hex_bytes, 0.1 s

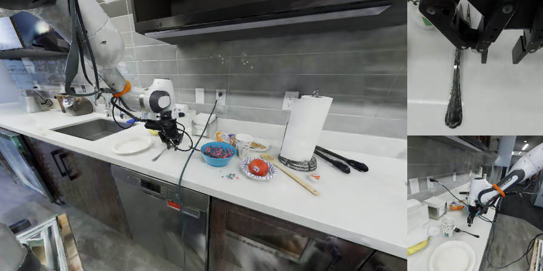R -165 357 651, 3 100 5, 93 -1 -36, 41. Camera 402, 0 40 92, 100 -1 0

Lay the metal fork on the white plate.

7FA75D8127FA80881E8A5
